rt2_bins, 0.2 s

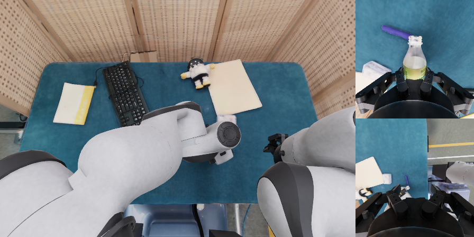R 328 -247 304, -2 -1 -100, -100 -2 2, 85. L 458 -93 49, 19 8 -98, -51 86 -3, 56. Camera 241 4 854, 36 3 -93, 8 -100 0

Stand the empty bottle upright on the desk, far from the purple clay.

0 128 128 128 128 128 128 0 124 144 156 110 144 137 208
